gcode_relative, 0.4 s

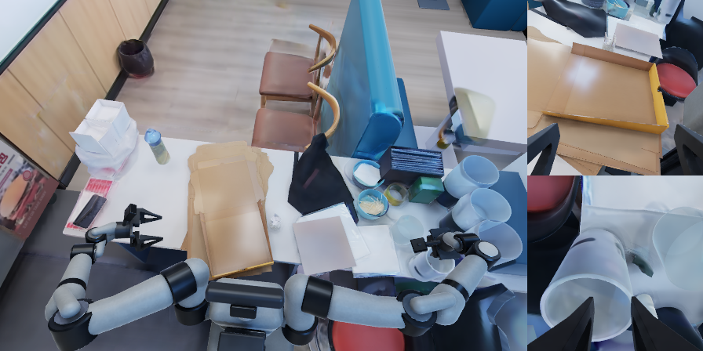R 247 -624 188, 4 -4 -100, 99 16 3, 28. L 226 338 228, 26 -91 -33, -91 -35 24, 90. Camera -101 -42 1186, 51 3 -86, 9 -100 1

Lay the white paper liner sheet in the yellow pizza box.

T1 G91 G1 X12.2 Y42.2 Z-9.3 A-2.1 B-1.1 C15.9 S27.3
T2 G91 G1 X0.0 Y0.0 Z0.0 A0.0 B0.0 C0.0 S89.7
